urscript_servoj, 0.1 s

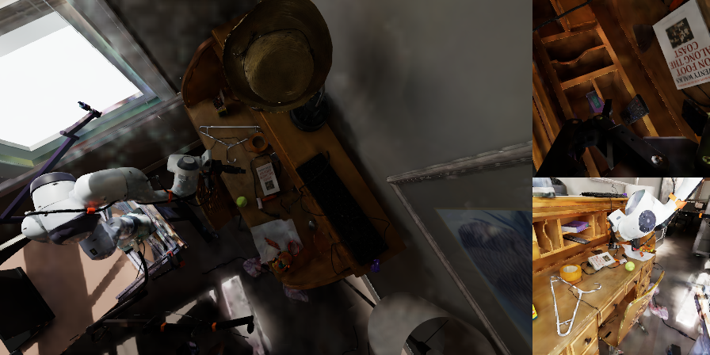R joints -6 15 -5 -127 -125 144 73, 643 -194 236, 66 -63 -40, -9 47 -88, 77. Camera 595 -426 1302, 10 12 -99, 74 -67 0
servoj([-0.1004, 0.2583, -0.0859, -2.2111, -2.1747, 2.5189, 1.2804])
rq_move(21)

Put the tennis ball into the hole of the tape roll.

servoj([-0.1557, 0.0776, -0.1297, -2.3911, -1.9407, 2.6982, 1.1904])
rq_move(9)
